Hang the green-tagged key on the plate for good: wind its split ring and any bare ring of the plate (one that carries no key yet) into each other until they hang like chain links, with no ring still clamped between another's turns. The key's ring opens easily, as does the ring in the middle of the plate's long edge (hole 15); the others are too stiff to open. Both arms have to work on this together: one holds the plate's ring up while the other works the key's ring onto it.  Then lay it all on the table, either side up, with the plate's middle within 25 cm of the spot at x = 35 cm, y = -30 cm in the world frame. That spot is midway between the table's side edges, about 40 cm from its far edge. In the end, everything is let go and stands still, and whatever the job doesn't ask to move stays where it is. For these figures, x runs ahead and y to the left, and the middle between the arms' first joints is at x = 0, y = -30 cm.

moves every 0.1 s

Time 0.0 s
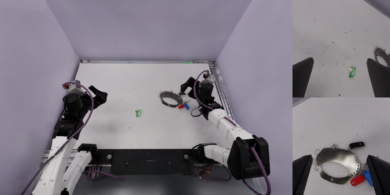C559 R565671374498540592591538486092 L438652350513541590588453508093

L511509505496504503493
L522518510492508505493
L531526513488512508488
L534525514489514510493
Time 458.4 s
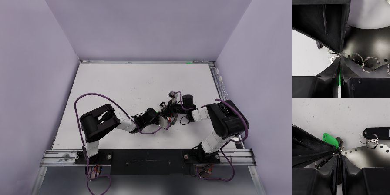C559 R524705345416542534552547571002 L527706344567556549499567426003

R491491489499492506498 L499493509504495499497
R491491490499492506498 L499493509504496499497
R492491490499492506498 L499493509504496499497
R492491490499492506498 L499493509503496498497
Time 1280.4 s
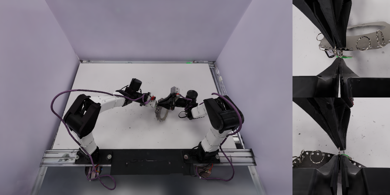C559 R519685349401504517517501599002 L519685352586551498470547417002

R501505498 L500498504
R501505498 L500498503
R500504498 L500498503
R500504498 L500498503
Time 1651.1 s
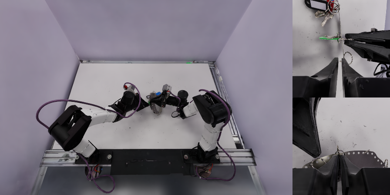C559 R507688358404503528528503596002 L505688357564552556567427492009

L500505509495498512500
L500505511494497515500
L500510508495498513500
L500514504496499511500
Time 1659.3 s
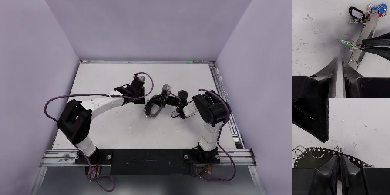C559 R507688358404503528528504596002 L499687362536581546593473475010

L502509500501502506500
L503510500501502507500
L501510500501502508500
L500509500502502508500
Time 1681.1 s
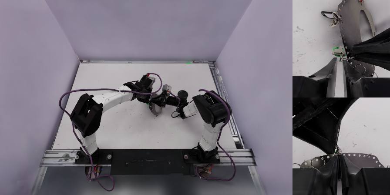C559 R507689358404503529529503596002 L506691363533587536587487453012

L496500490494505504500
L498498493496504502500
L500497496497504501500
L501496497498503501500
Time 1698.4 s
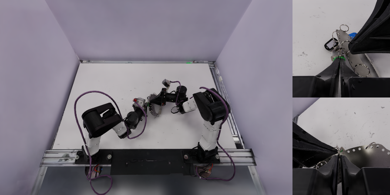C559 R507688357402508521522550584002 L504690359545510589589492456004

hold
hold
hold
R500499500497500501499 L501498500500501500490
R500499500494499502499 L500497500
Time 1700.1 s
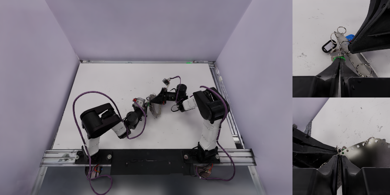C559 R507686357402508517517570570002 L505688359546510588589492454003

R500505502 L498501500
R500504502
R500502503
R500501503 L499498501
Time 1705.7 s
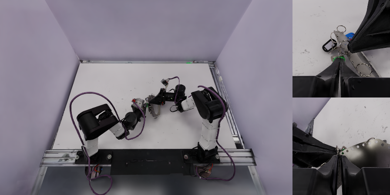C559 R505686356401507514515569571002 L503688357546512588589493454003

R506503506499503499499 L506494497
R506503506499503499499 L506494497
R506503506499503499499 L506494498
R506503506499503499499 L506494498
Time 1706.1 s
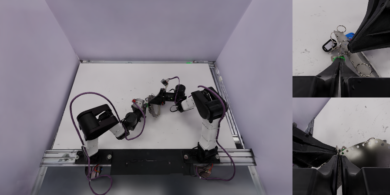C559 R505686355401506513514569571002 L503688357545512588589493455003

R507503507499504499499 L506494498
R506503507499504499499 L506494498
R506503507499504499499 L506494498
R506503507499504499499 L506494498
R507503507499504499499 L506494498
R507503507499504499499 L506494498
R506503507499504499499 L506494498
R506503507499504499499 L506494498
R506503507499504499499 L506494498
R507503507499504499499 L506494498
R507503507499504499499 L505493498501500498505
R506503507499504499499 L505493497
R506503507499504499499 L505492496
R507503507499504499499 L504492496
R507503507499504499499 L504491496
R507503507499504499499 L504491495
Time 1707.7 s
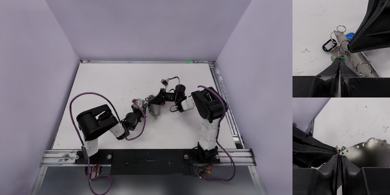C559 R505686355401506513514569571002 L503688357545512588589494456003

R507503507499504499499 L504491496
R507504507498504499499 L504491496
R507504508498504499499 L504492496
R507504508498504499499 L504492496
R507504508498504499499 L504492496
R507504508498504499499 L504492496
R507504508498504499499 L504492496
R507504508498504499499 L504492496
R507504508498504499499 L504492496
R507504508498504499499 L504492496
R507504508498504499499 L504492497
R507504508498504499499 L504492497
R507504508498504499499 L504492496
R507504508498504499499 L504492497501498496500
R507504508498504499499 L505493497501496494500
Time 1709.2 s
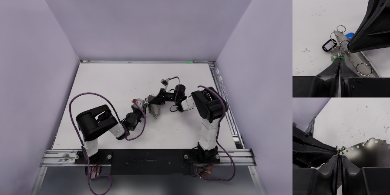C559 R505686355401506512513569571002 L503688356544512589590494456003

R507504508498505499499 L505493498500493492500
R507504509498505499499 L505494499500491490500
R507504510498506499499 L505494501500490488500
R507505510498506499499 L506495502499489488500
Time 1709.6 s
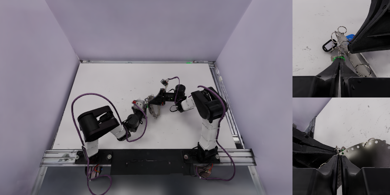C559 R505686354401506511512569572002 L503688356540511591592491461003

R507505510497506499499 L505495502500492489500
R507505510497506499499 L505495502500494491500
R507506510497506498499 L505496501500497493500
R507506510496506498499 L505496501500497494500
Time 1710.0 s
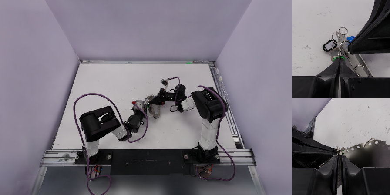C559 R505685355401505511512568572002 L503687356535510593593487466003

R507506510496506498499 L505496501500498494500
R507506510496506498499 L505496501501498494500
R507506510496506498499 L505496501501498495500
R507506510496506498499 L505496501501498495500
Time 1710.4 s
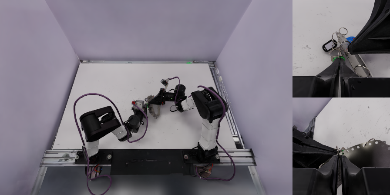C559 R505685355401505511512568573002 L503687356535510593593486466003

R507506510496506498499 L505496501501498495500
R507506510496506498499 L505496501501498495500
R507506510496506498499 L505496501501498495500
R508506510496506498499 L505497501500498495500
R508506510496506498499 L505497501500498495500
R507506509496508498499 L505497501501495496500
R507506509496509498499 L506497501501493497500
R508506509496511498499 L505497501501491498500
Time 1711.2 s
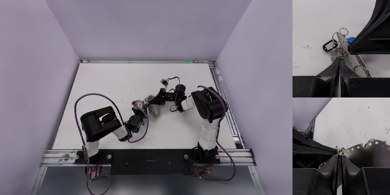C559 R505685355401505511512568573002 L503687356532510594594486469003

R508507508496512498499 L506497501501490499500
R508507508496513498499 L505497501501490499500
R508507507495514498499 L505498501501490500500
R507507507494515498499 L505497501502490500500
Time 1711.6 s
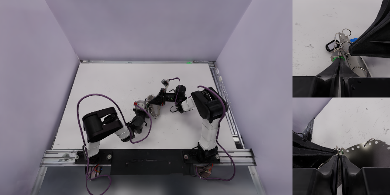C559 R505685355401505514514566574002 L503687356525510596596488476003

R507506507494515498499 L504497501502489500500
R506506507493514498499 L504496501502491499500
R506506507493512499499 L504496500502494499500
R506506506493511499499 L504496500502496498500
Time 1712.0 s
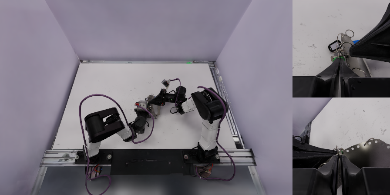C559 R505685355402505519517566573002 L503687357519509598598489482003

R507506506493510499499 L505497500501497498500
R507507506493510498499 L505497499501497498500
R506507505493509498499 L505497499501497498500
R506507505493509498499 L505498499501498498500
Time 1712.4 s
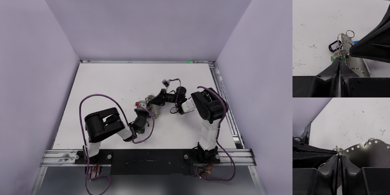C559 R505685355402504519518566573002 L503687357518509598598489483003

R507507505493509498499 L505498499501498498500
R507507505493509498499 L505498499501498498500
R507507505493509498499 L505498499501498498500
R507507505493509498499 L505498499501498498500
R507507505493509498499 L505498499501498498500
R507507505493509498499 L505498499501498498500
R507507505493509498499 L505498499501498498508
R507507505493509498499 L505498498501498498500
R507507505493509498499 L505497498501498498500
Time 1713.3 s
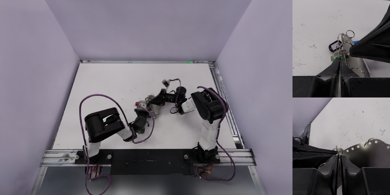C559 R505685355402504520518566573002 L503687357518509598598489483003

R507507505493509498499 L505497497501498498500
R507507505493509498499 L505497497501498498500
R507507505493509498499 L504497496501498498500
R507507505493509498499 L504497496
R507506504493508498499 L505498497
R507506504493508498499 L505497497
R507506504493508498499 L505497497
R507506504493508498499 L505497497
R507506504493508498499 L505498497
R507506504493508498499 L505498497
R507506504493508498499 L505498497
R507506504493508498499 L505497497
R507506504493508498499 L505497497
R507506504493508498499 L505498497
R507506504493508498499 L505497497
R507506504493508498499 L505497497
R507506504493508498499 L505497496
R507506504493508498499 L504497496
R507506504493508498499 L504496495
R507506504493508498499 L504496495
R507506504493508498499 L504496494
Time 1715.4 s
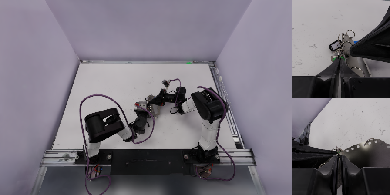C559 R505686356402505520518566573002 L502687356517509598598489484004

R507506504493508498499 L504495494
R507506504493508498499 L504495494
R507506505493508498499 L505495494
R507506505493508498499 L505495494
R507506505493508498499 L505495494
R507506505493508498499 L505495494
R507506505493508498499 L505495494
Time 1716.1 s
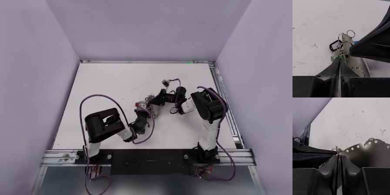C559 R505686355402505520518566573002 L502687356517509598598489484004

R507506505493508498499 L505495495
R507506505493508498499 L505496495
R508506505493508498499 L505495495
R508506505493508498499 L505495495
R507506505493508498499 L505495495
R507506505493508498499 L505495495
R508506505493508498499 L505495495
R508506505493508498499 L505495495
R507506505493508498499 L504495494
R507506505493508498499 L504495494
R508506505493508498499 L504495494
R508506505493508498499 L504494494
R507506505493508498499 L503494494
R507506505493508498499 L503494494
R507506505493508498499 L503494494
R508506505493508498499 L503494494
R508506505493508498499 L504494494
R508506505493508498499 L504494495
R508506505493508498499 L504494495
R508506505493508498499 L504494495
R508506505493508498499 L504494495
R508506505493508498499 L504494495
R508506505493508498499 L504494495
R508506505493509498499 L504494495
R508506505493508498499 L504494495
R508506505493508498499 L504494495
R508506505493508498499 L504494494
R508506505493508498499 L505494494
R508506505493508498499 L506494494
R508506505493508498499 L507493493
R508506505493508498499 L508493493
R508506505493508498499 L509493493
R508506506494509498499 L509493493
R508505506494509498499 L509493494
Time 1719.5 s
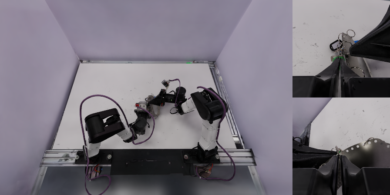C559 R505686355402505520518567573002 L502687355516509598598490485004

R508505506494509498499 L509493494
R508505507494509499499 L509492495
R508505507494509499499 L509492495
R508505507494509499499 L509492495
R508505507494509499499 L509492495
R508505507494509499499 L509492495
R508505507494509498499 L509492495
R508505507495509498499 L509492495
R508505507495509498499 L509492495
R508505507495509498499 L509492495
R508505507495509499499 L509492495
R508505507495509499499 L509491495
R508505507495509498499 L509491494
R508505507495509498499 L509490494
R508504507495509498499 L508489493501500497500
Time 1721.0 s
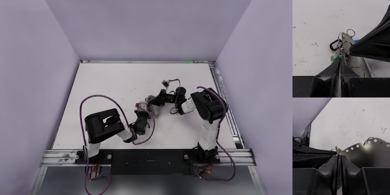C559 R505686355402505520518567572002 L502687355516509598598490485004

R508504507495509498499 L508488493501500497500
R508504508495509499499 L508488493501500497500
R508505508495509498499 L508488493501501497500
R508505508495509498499 L508489493502501496500
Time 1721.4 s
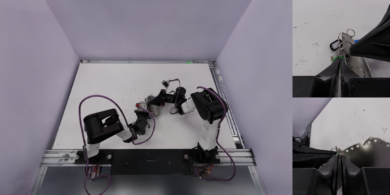C559 R504686355402505519518567572002 L502687355516510598599491485004

R509505508495509498499 L509489493502501496500
R509505508495509498499 L509489494502501496500
R509505508495509498499 L509489494502501496500
R509505508495509498499 L509489494502501496500
R509505508495509498499 L509489493502501496500
R509505508495509498499 L509489494502501496500
R509505508495509498499 L509489494502501496500
R509505508495509498499 L509489494502501496500
R509505508495509498499 L509489494502501496500
R509505508495509498499 L508489494502501496500
R509505508495509498499 L509489494502501496500
R509505508495509498499 L510489493502501496500
R509505508495509498499 L511488493502501496500
R509505508495509498499 L512488493502501496500
R509505508495509498499 L514488493502501495500
R509505508495509498499 L515487493502501495500
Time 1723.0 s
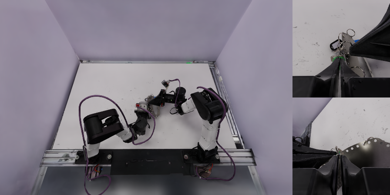C559 R504686354402505519517567572002 L502687355515510598599492486004

R509505508495509498499 L516487493502501495500
R509505509495509498499 L516487493502501496500
R509506508495509498499 L516487493502502495500
R509506509495509498499 L516487493502502495500
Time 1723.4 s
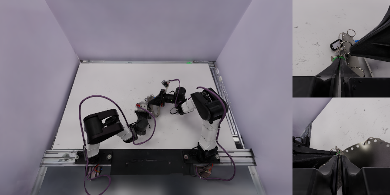C559 R504686354402505519517567572002 L502687355514510598599492487004

R509506509495509498499 L516487493502502495500
R509506508495509498499 L516488493502502495500
R509506509495509498499 L516488493502502495500
R509506508495509498499 L516488493502503495500
R509506508495509498499 L516488493502503495500
R509506509495509498499 L516488493502503495500
R509506509495509498499 L516488493502503495500
R509506508495509498499 L516488493502503495500
R509506508495509498499 L516488493502503495500
R509506508495509498499 L516488493502503495500
R509506509495509498499 L500500500500500500500
R509506509495509498499
R509506509495509498499
R509506509495509498499
R509506509495509498499 L501499499500500500509
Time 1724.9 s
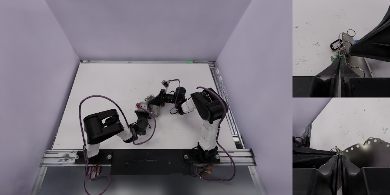C559 R504686354402505519517567572002 L502687355514510599599492487004

R509506508495509498499 L501499499
R509506508495509498499 L501499498
R509506509495509498499 L501498498
R509506509495509498499 L501498498
R509506508495509498499 L501497497
R509506509495509498499 L501498497
R509506508495509498499 L501498497
R509506508495509498499 L501498498
R509506508495509498499 L501497498
R509506508495509498499 L501498498
R509506508495509498499 L501497498
R509506508495509498499 L501498498
R509505508495509498499 L501497498
R509506508495509498499 L502497498
R509506508495509498499 L502497498
R509505508495509498499 L501497498
R509506508495509498499 L501498498
R509506508495509498499 L502498498
R509506508495509498499 L501497497
R509506508495509498499 L501496497
R509505508495509498499 L501495496
R509505508495509498499 L501494495
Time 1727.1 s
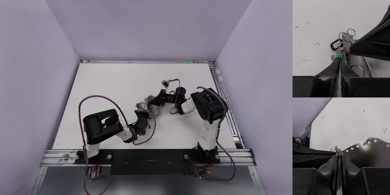C559 R504686355402505520518567572002 L502687354514511598599493486004

R509506508495509498499 L501493495
R509506508495508498499 L502493495
R509506508495508498499 L502493495
R509505506495508498499 L502493496
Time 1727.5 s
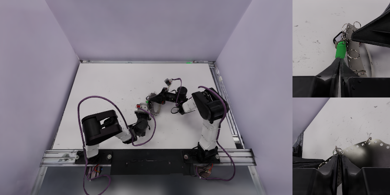C559 R508686363406506534530566569002 L502687352516511598599494485003

R499504486494497500499 L501492501501498498500
R491503473494489500499 L500492503501498497500
R488503469494486501499 L501492503501498497500
R490502473495487501499 L501493503501498497500
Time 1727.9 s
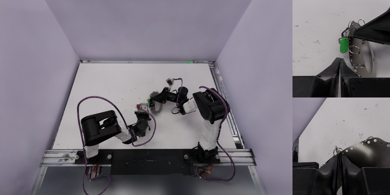C559 R508687363408508537533567567002 L502686352515511598599494486003

R494501479496489501499 L501495503
R497499484497491502499 L502496503
R498498489498493502499 L503496502
R499498492499495501499 L504496502
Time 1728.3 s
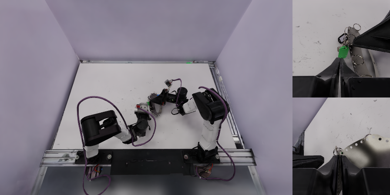C559 R507687359405508530527570566002 L502685352514511598599493487003

R499499496 L503497501
L501499501
hold
hold
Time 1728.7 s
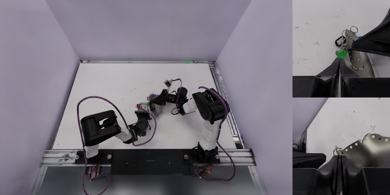C559 R507687358404508528525570567002 L502685353514510598599493487003

R500500502
R500500502
R500500502
R500500502
R500500502
R500500502
R500500502
L501500501494502502514
L501499503487504503509
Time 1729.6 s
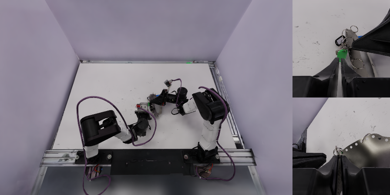C559 R507687358404508528525570567002 L502685353515512598599492486011

L502498504482505504506
L501501506478506505500
L499514504475507508500
L497525500472508512500
